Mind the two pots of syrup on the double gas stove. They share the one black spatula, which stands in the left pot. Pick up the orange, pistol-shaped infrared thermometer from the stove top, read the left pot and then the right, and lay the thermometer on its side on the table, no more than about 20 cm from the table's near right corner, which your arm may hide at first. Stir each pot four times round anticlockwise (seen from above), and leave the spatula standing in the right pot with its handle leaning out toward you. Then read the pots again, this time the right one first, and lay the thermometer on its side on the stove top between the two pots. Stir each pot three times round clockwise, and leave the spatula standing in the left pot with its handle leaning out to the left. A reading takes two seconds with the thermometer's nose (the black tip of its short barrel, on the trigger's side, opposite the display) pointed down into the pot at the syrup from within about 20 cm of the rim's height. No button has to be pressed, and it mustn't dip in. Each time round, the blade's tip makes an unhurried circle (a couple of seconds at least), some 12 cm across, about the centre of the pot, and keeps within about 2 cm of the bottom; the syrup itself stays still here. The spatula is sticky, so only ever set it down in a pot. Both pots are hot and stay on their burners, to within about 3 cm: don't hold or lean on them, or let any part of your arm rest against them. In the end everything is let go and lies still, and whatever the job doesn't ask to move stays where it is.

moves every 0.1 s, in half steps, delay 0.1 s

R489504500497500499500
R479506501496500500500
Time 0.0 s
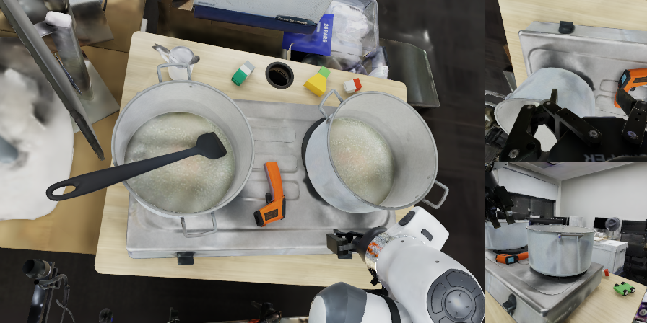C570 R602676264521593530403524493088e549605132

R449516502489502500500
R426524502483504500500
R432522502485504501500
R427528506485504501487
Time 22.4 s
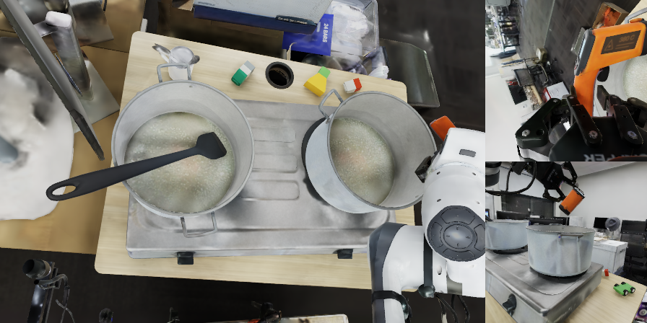C570 R644648305560557555451582469038e552592172

R534528425496524519490
R527520443497518516490
R529520440499520515490
R530522437497520516490
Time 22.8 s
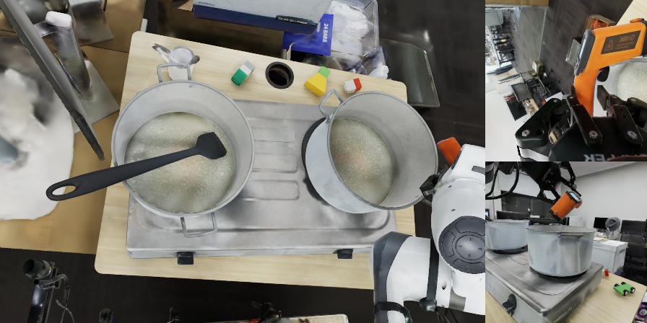C570 R649652295562562548442577474038e551592168

R536526426498524518490
R528518444499520515490
R529518442499520515490
R532522437500522517490
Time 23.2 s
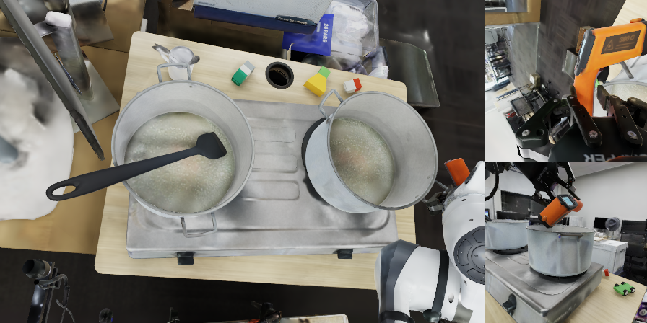C570 R654656285562568540434572480038e551593166

R537526428499526520490
R530518444499520515490
R532518443499520515490
R532520439500522517490
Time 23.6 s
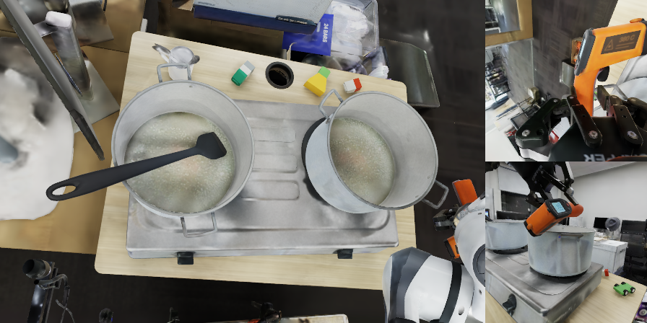C570 R659660275561573532427567488038e550593164

R537526428501526519490
R529518446501520515490
R531518446501520515490
R531522441500522517490
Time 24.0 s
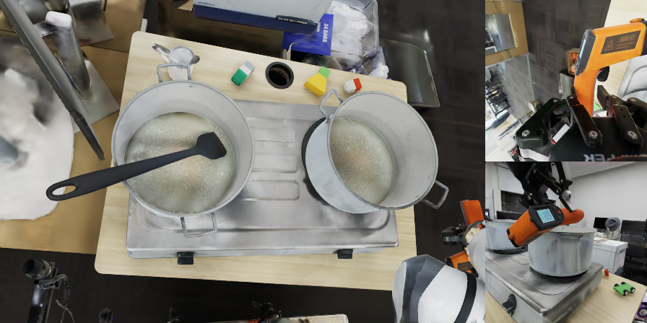C570 R664664265559577524421561497038e550593163

R538526432499526520490
R532518449499520515490
R534526455502522516490
R536538459501524519490
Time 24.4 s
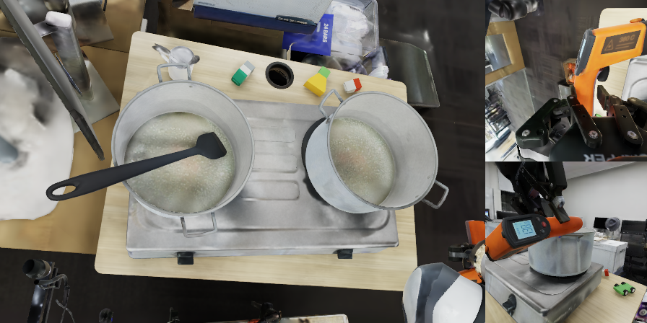C570 R668669254555582517416555506038e551593163

R536544461501526519490
R539560473501526521490
R537574486502528523490
R535576497502526523490
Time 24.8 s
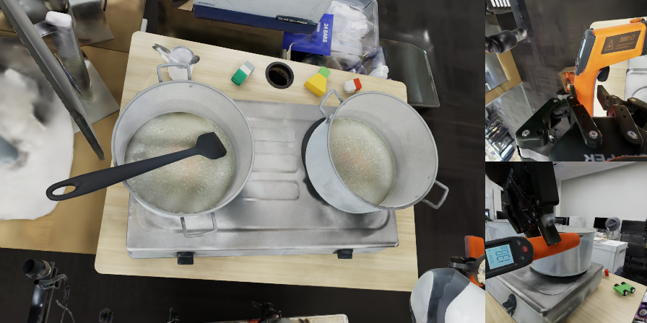C570 R671676247548587512413546518038e553593164

R533582509502526523490
R532584518502526523490
R532588522504526522490
R531566525502520516490
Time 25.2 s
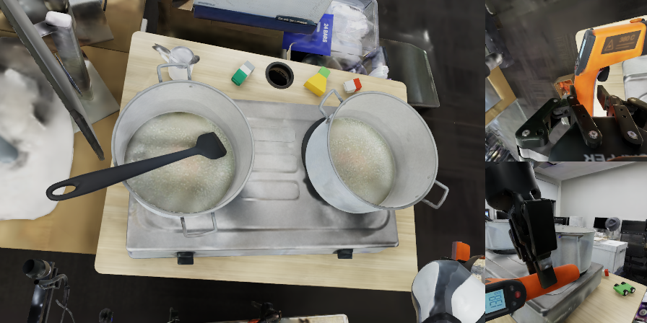C570 R672690245538592507411535530038e558592172

R531568527504518516490
R532572528504520516490
R532582528506522517490
R533564526505516513490
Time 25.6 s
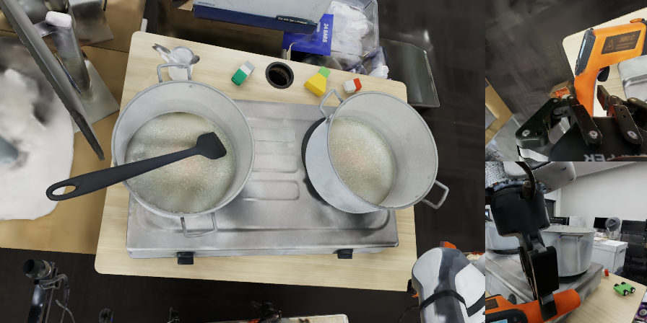C570 R672701245529596505412524541038e564593180

R536568527504516511490
R536574527505518513490
R538584528506520515490
R537566524504514511490
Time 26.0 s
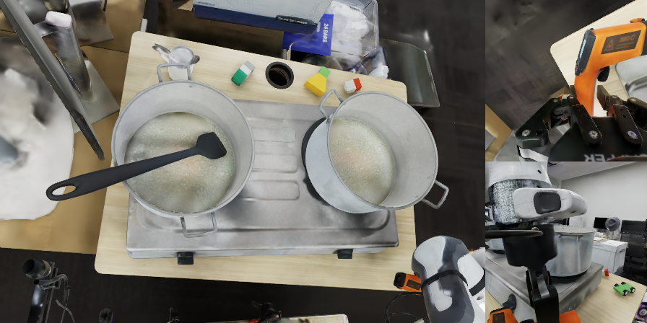C570 R672712247520598505416515551038e570595189

R541572523502512510490
R540578521504514511490
R540584521505516513490
R538586520504512511490
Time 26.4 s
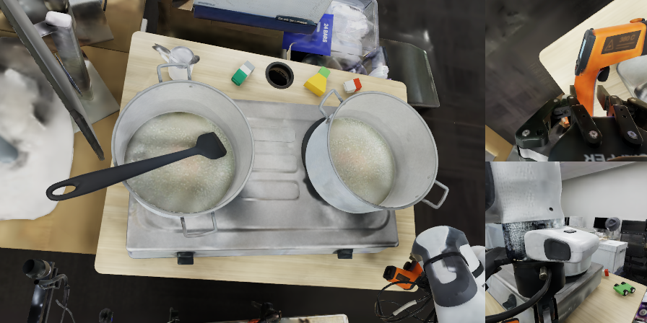C570 R673723248512599505420506560038e576598198

R537580518503508507490
R533570520502506506490
R531556520
R531544520
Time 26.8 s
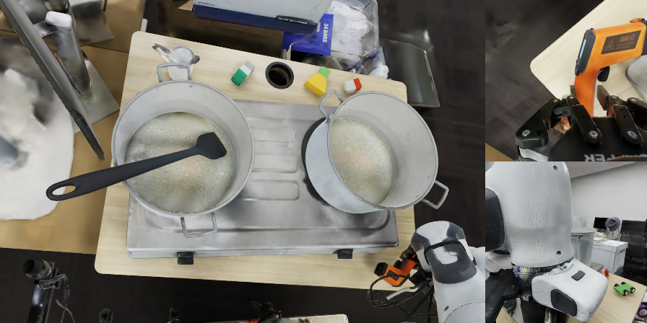C570 R674735248505600505424501565038e582603205

R530536518
R530530517
R527526515503498497490
R526526514
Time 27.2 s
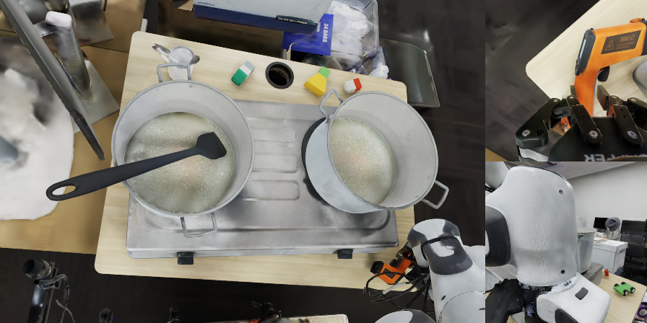C570 R675740249504600505425500566038e584605208

R526526514
R526526514502496495490
R526520514502496495490
R525514514502496495490
